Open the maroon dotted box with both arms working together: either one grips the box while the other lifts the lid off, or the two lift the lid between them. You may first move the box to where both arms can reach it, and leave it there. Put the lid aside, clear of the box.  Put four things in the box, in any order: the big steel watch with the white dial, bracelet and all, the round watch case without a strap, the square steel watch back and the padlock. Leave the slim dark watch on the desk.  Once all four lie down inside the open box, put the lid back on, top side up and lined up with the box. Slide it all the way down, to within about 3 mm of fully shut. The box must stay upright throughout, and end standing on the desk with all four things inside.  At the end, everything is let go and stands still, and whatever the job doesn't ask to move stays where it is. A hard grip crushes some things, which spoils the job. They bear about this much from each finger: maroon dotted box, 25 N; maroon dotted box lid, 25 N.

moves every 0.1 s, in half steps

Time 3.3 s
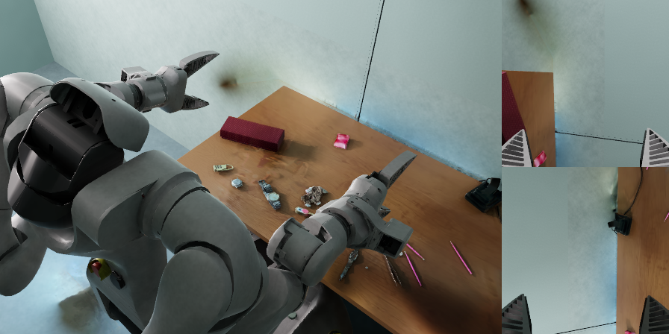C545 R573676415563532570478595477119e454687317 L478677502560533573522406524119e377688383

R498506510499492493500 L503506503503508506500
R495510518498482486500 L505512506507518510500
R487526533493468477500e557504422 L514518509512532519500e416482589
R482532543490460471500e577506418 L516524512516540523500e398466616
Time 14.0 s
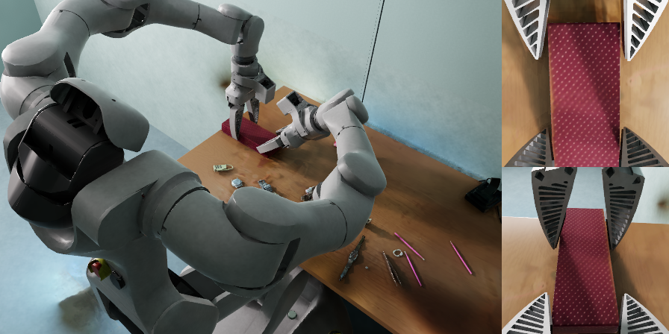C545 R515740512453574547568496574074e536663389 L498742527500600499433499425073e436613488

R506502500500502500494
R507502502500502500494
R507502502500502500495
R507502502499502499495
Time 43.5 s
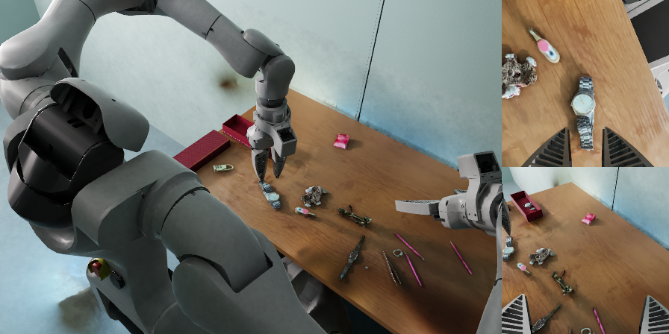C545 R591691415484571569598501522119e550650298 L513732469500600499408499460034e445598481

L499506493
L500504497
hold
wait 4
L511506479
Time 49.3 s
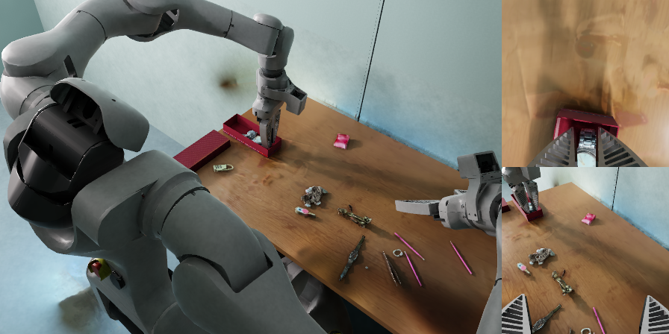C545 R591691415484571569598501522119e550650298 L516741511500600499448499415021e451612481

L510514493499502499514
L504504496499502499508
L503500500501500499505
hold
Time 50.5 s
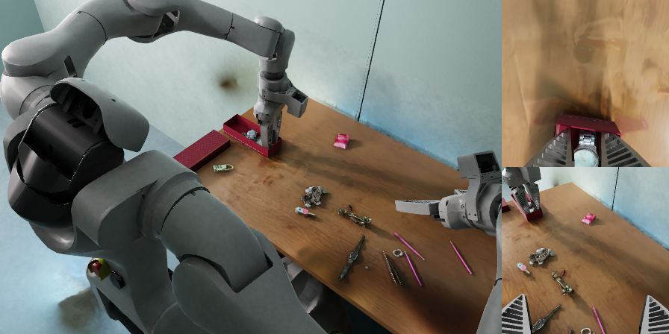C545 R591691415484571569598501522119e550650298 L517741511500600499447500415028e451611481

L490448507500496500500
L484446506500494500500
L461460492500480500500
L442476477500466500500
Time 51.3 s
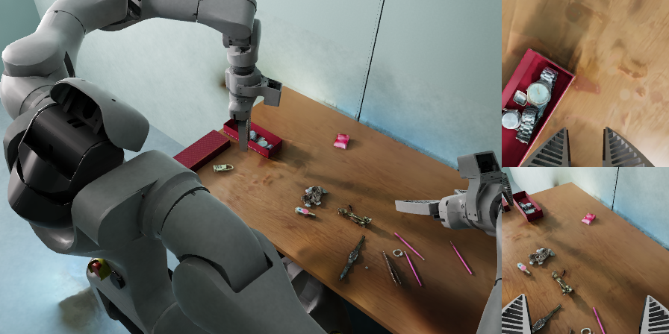C545 R591691415484571569598501522119e550650298 L497732500502600498486499401036e429608489

L391502450500440503500e419476508
L385492447501432501500e403470506
L396490451501436501500e406468504
L406486458503440503500e412470498
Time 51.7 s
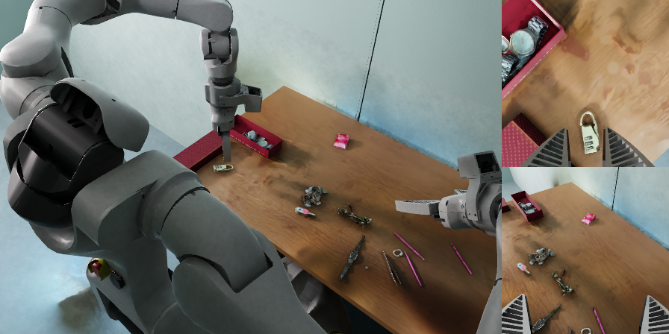C545 R591691415484571569598501522119e550650298 L483734493502600499511498401036e420605490

L432484475503456503500e436478498
L464484492501474501500e462486497
L496490504501492499500
L503496503
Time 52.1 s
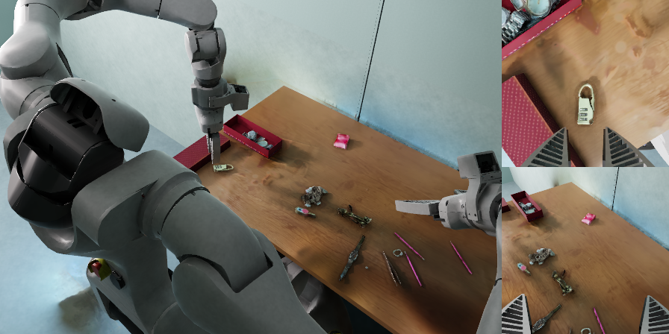C545 R591691415484571569598501522119e550650298 L477732491501600500526500403036e413603490

hold
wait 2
L511518503500502500500
L521538505500506500500
L518550502
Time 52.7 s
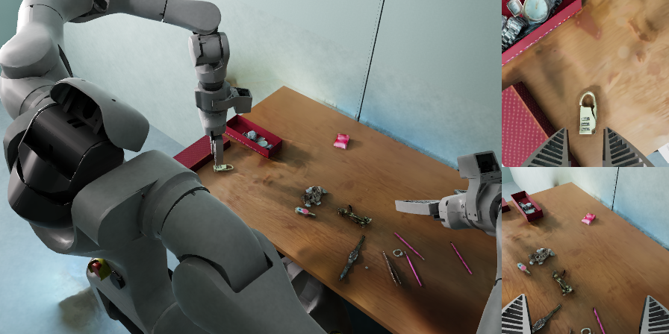C545 R591691415484571569598501522119e550650298 L479737492501600500524500403036e416605490

L509554498
L504544496
L503532497e516504499
L504516499e510496499
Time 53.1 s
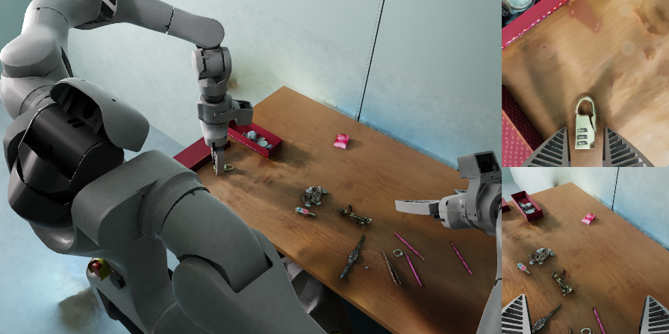C545 R591691415484571569598501522119e550650298 L479745491500600499524499403036e419609490

L508500503
L505498503
L504498502
L504498502
L504498502
L503498503
hold
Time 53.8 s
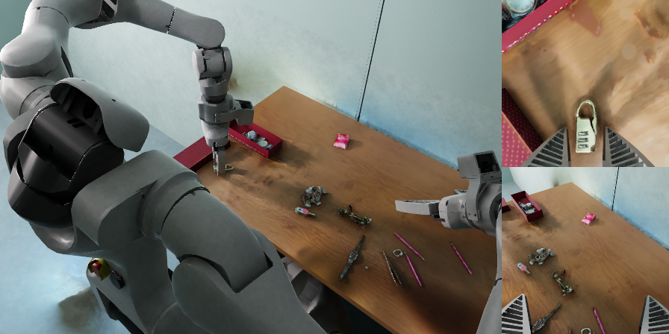C545 R591691415484571569598501522119e550650298 L480745491501600500524500403036e420608490

hold
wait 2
L500500500500502500494
L500500500500502500494
L497500497500500500488
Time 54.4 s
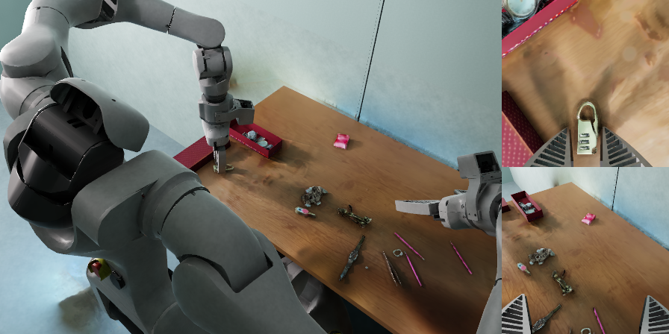C545 R591691415484571569598501522119e550650298 L480745492501600500523500403028e420608490

L497500497500500500488
L499500499500500500488
L500500500500500500488
L500500500500500500494
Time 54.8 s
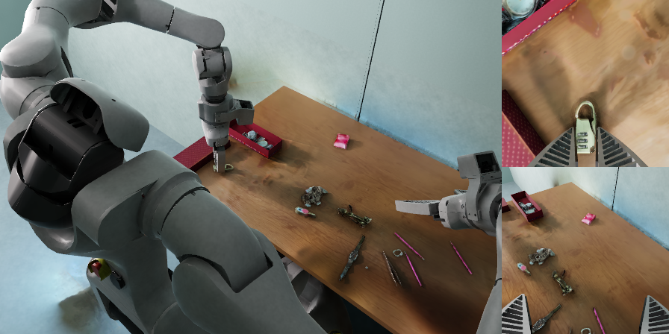C545 R591691415484571569598501522119e550650298 L480745492501600500523500403020e419608490

L500500500500500500494
L500478500500500500494
L499454499500500500504
L501434510499506501500
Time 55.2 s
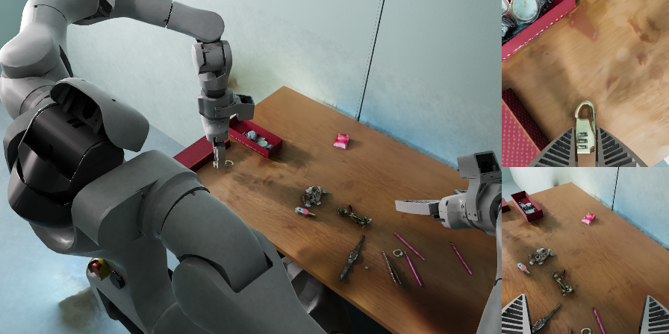C545 R591691415484571569598501522119e550650298 L480739491501600499522499403020e419606490

L503426519499510501500
L517452549503530500500
L526482574503550500500e530482495
L519506577498560504500e550470487
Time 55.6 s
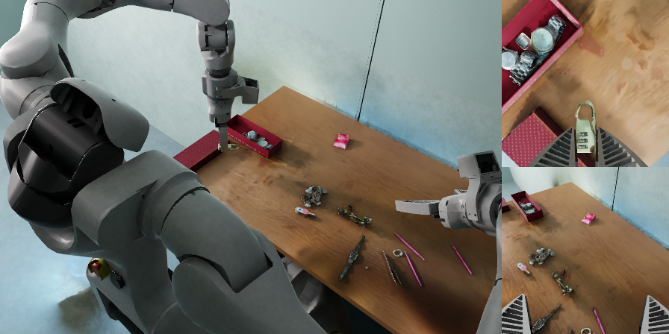C545 R591691415484571569598501522119e550650298 L483732500501600500504500400020e420601489

L528500594498570504500e560458483
L545490613500582500500e565460479
L544486624500594503500e568472480
L535484619501594504500e565488482
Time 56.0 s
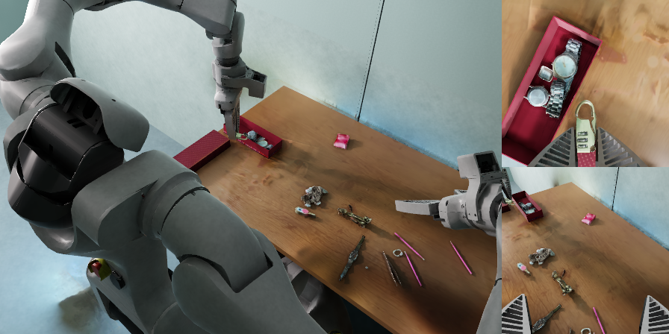C545 R591691415484571569598501522119e550650298 L491733516504600499468500405020e429598487

L523486609501590507500e560506486
L517488576501564507500e546516491
L518498543500538503500
L511506515500516500500
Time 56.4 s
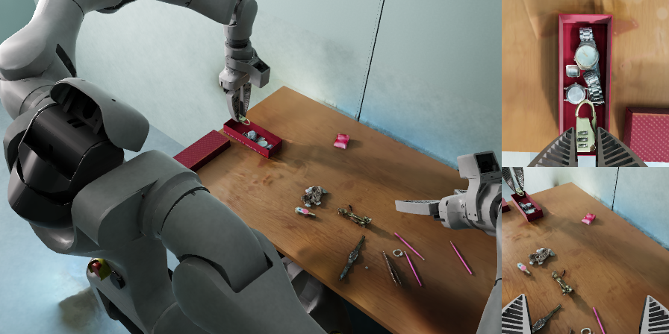C545 R591691415484571569598501522119e550650298 L494731530500600499434499424020e437600486

L504506502
hold
hold
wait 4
L491512508
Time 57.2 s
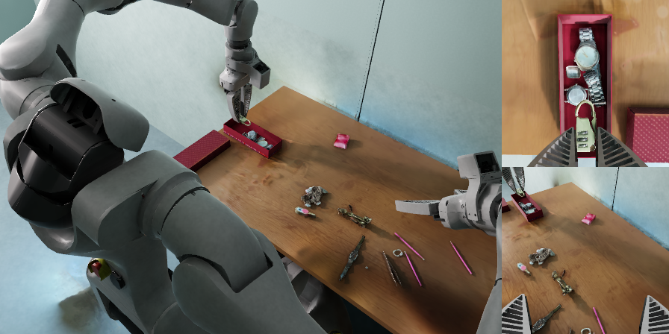C545 R591691415484571569598501522119e550650298 L495732530500600499433500425020e437601486

L484524515500498500500
L485532513
L490536507
L494534503
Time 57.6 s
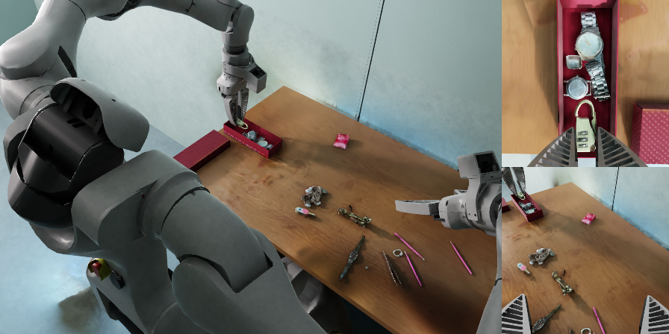C545 R591691415484571569598501522119e550650298 L492738532500600500434500425020e437604486

L494528503
L494526503
L496524504
L499514501499500499514
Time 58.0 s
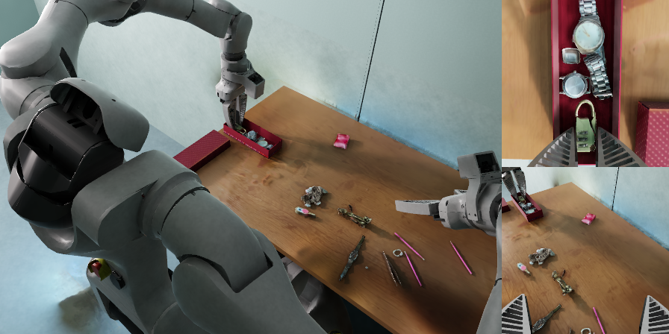C545 R591691415484571569598501522119e550650298 L491743533500600499434500425022e438607487

L500504500499500499508
hold
hold
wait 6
L504480496
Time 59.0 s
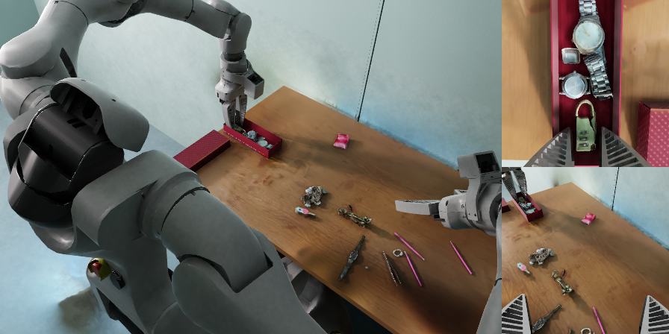C545 R591691415484571569598501522119e550650298 L491742533501600499434500425028e438607487

L507460493
L507444493501504501500
L503440492501506501500
L489458488501522501500
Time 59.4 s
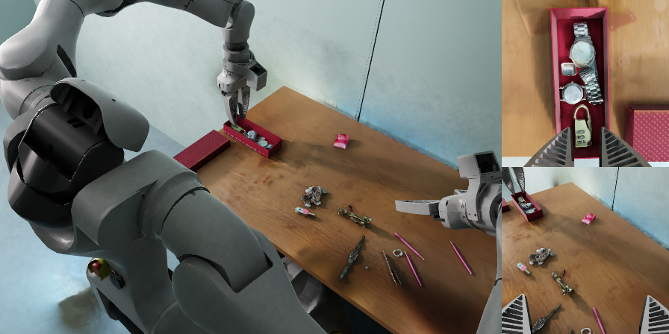C545 R591691415484571569598501522119e550650298 L493733530500600499430499428028e435601486

L475478482501538501500
L469490469500552500540
L466492466499560499540
L465494464499562499540
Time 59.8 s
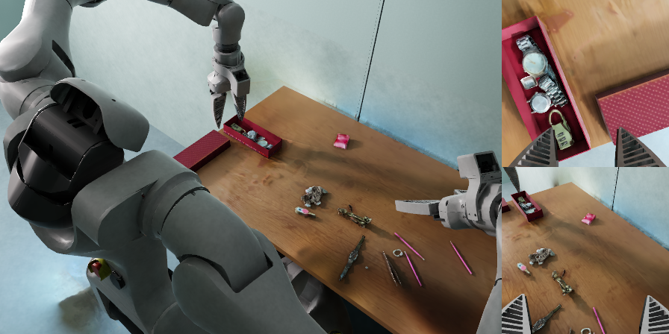C545 R591691415484571569598501522119e550650298 L486732524499600499409499459069e427597487

L465494464500562497526
L467494463500562497515
L467494463500562500500
L465494461500562500500
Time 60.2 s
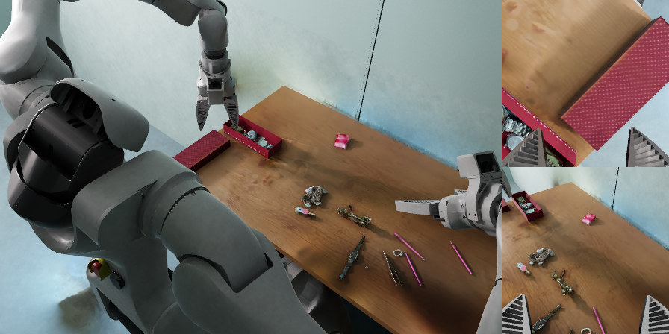C545 R591691415484571569598501522119e550650298 L478731517499600500400499503088e419594487

L465496461499562499500
L464496463499562499500
L462496461500562500500
L465496461499558501500
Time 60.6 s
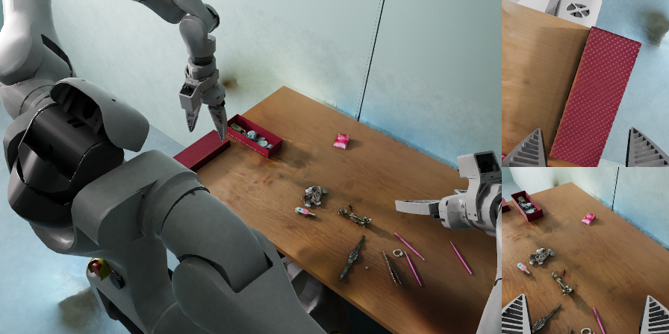C545 R591691415484571569598501522119e550650298 L471731510499600500411499546088e413592487

L468496464497554500500
L473498473500540500500
L481498479500528500500
L492498488500514500500
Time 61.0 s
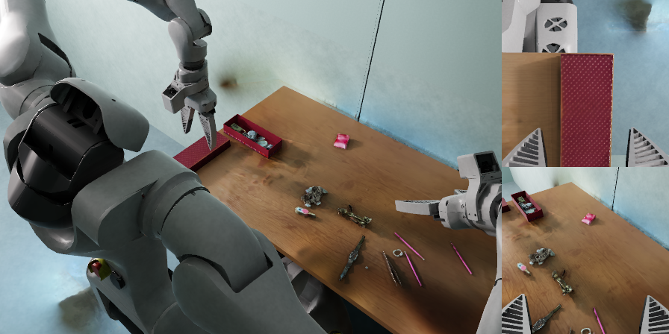C545 R591691415484571569598501522119e550650298 L466731505499600500426499568088e409591486

L496498496
hold
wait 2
L499516501
L499532501
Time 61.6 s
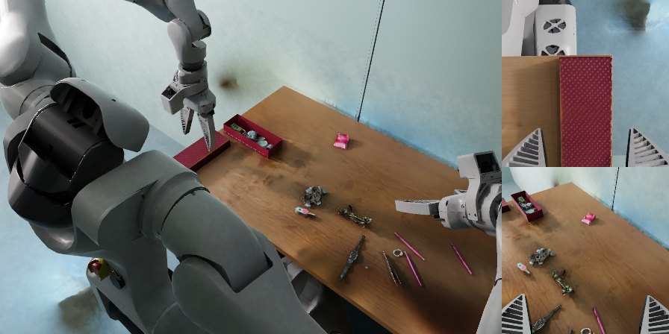C545 R591691415484571569598501522119e550650298 L466732504499600500427499569088e409591486

L500544500
L501544501
L503538500
L503532500
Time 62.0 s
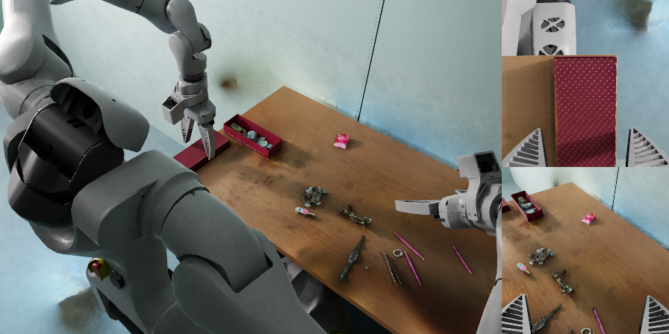C545 R591691415484571569598501522119e550650298 L465740504498600500427499568088e412595488

L504528502
L503526503
L503516503
L504506502
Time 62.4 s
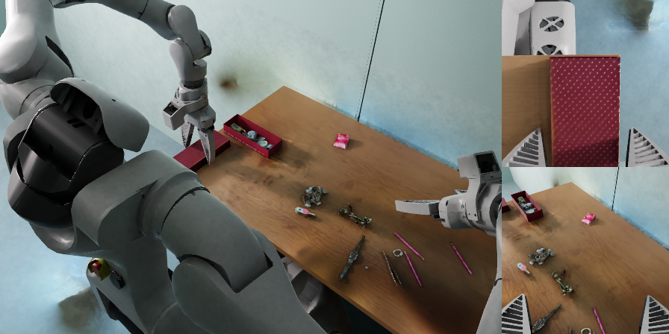C545 R591691415484571569598501522119e550650298 L465744504498600500427499568088e413597488

L505500503
L505500503
L505500503
L505500503
L504500502
hold
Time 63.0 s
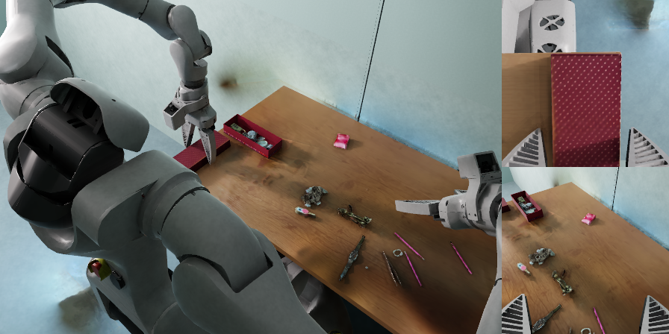C545 R591691415484571569598501522119e550650298 L466744504499600500427499568088e413597488

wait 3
L500500500500500500495
L500500500500500500495
L500500500500500500494
L500500500500500500494
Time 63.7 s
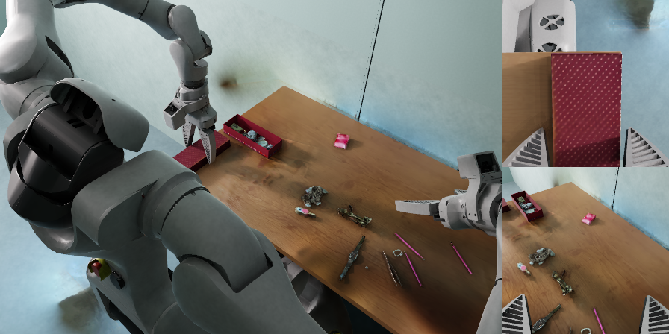C545 R591691415484571569598501522119e550650298 L466744504499600500427499568081e413597488

L500500500500500500494
L500500500500500500494
L500500500500500500494
L500500500500500500494
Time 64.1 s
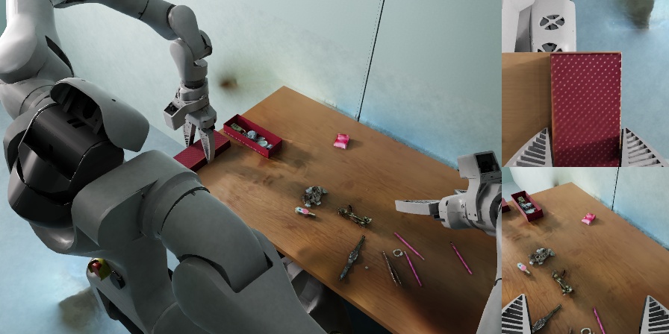C545 R591691415484571569598501522119e550650298 L466744504499600500427499568073e413597488

L500500500500500500494
L500500500500500500495
L500500500500500500495
L500480500500500500507
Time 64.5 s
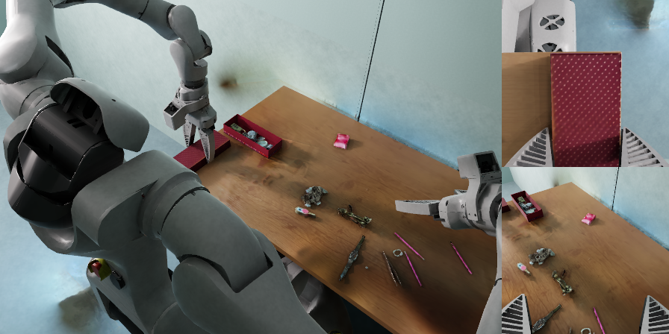C545 R591691415484571569598501522119e550650298 L466743505499600500427499568073e413597488

L500460500
L499444499
L496440498
L503450503499488501500
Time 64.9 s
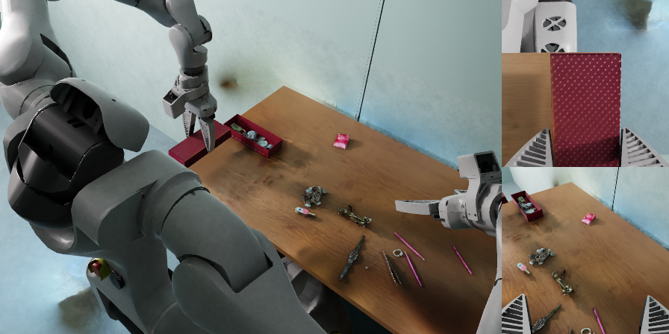C545 R591691415484571569598501522119e550650298 L467733504499600500426499567073e411592487

L512462508499476501500
L523482520500462500500
L530494524501450499500e510506502
L530502524501444501500
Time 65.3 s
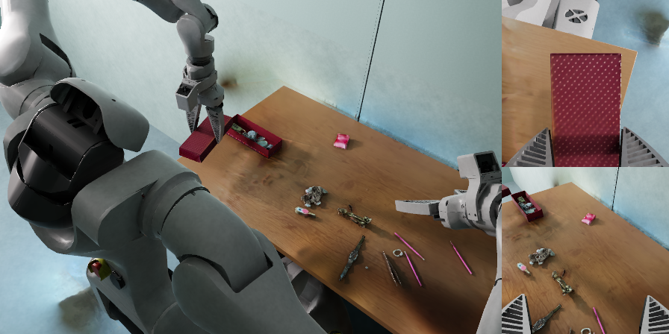C545 R591691415484571569598501522119e550650298 L472729508500600499409500542073e412591486

L533504522501442501500
L533504524501442501500
L531504523501442501500
L531504523501444501500
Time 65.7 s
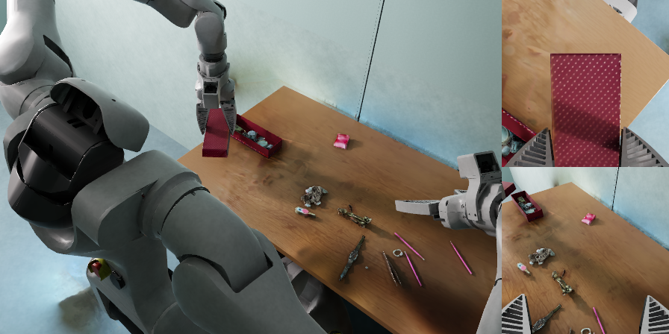C545 R591691415484571569598501522119e550650298 L480730512500600499400500501073e417592487

L532504520499444501500
L532504520499442501500
L530506521500442503500
L530506521500442503500
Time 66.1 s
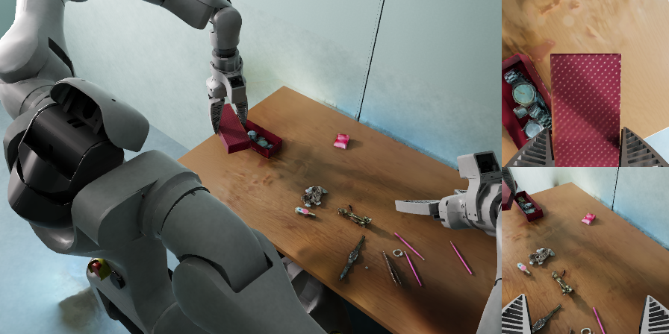C545 R591691415484571569598501522119e550650298 L488730517501600499408500460073e424594487

L529506520500442503500
L526506517500448503500
L526506517501454501500
L519506512501464501500
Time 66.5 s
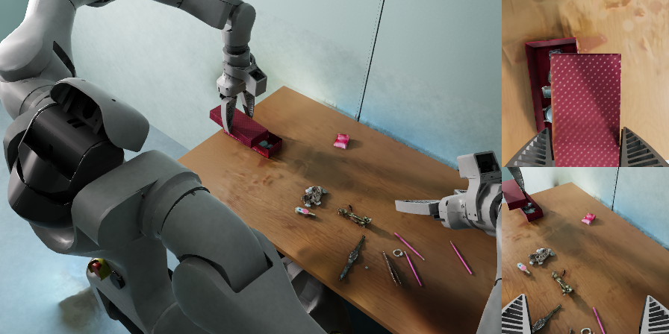C545 R591691415484571569598501522119e550650298 L494730521501600499428500431073e431596486

L512506508499474501500
L505504503499488501500
hold
L499502496
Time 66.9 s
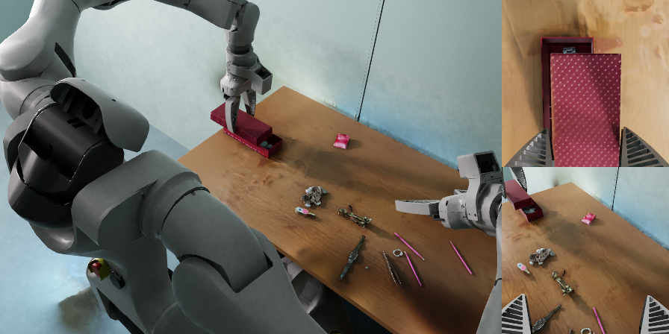C545 R591691415484571569598501522119e550650298 L495730522500600499434500425073e433598486

L497500497
L497500497
L497500497
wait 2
L506504497505500490500
L511508498511500482500
L511506498512498481500
L513502499512498481500
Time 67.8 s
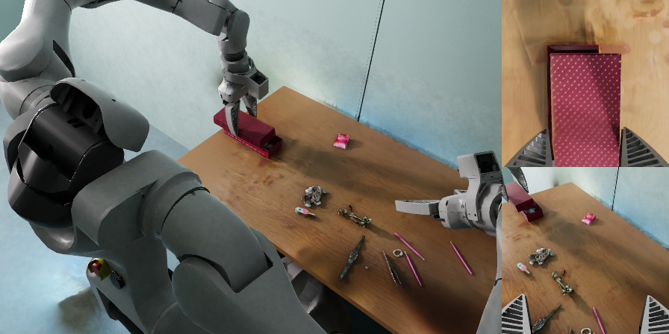C545 R591691415484571569598501522119e550650298 L498732521511599506435512425073e426597487

L511504501509498486500
L511508501506498492500
L511512501
L509514498
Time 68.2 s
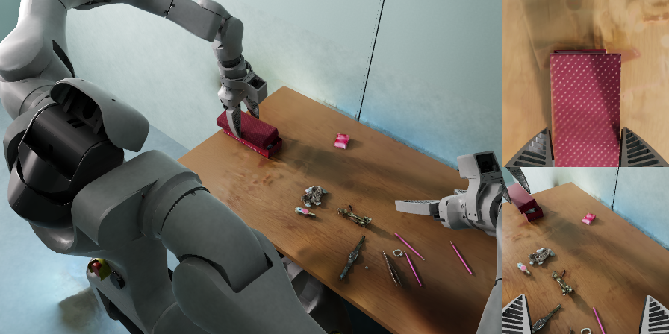C545 R591691415484571569598501522119e550650298 L500733521516598510436518425073e423598488

L511508501
L515504502
L520502501
L521502500
